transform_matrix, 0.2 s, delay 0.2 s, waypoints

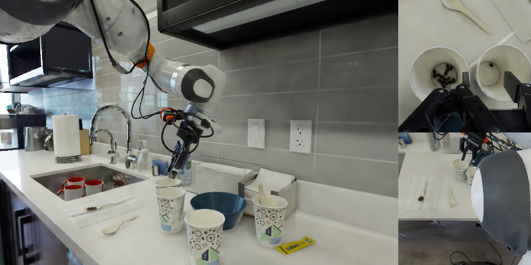R 578 119 156, -29 30 -91, 61 79 7, 44. Camera 101 -420 350, 75 66 -9, 66 -75 -1
matrix: -0.741 0.606 -0.289 0.578 0.529 0.792 0.304 0.119 0.413 0.073 -0.908 0.156; gripper: 0.044

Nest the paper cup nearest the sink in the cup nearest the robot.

matrix: -0.652 0.676 -0.344 0.595 0.585 0.737 0.340 0.138 0.483 0.021 -0.875 0.159
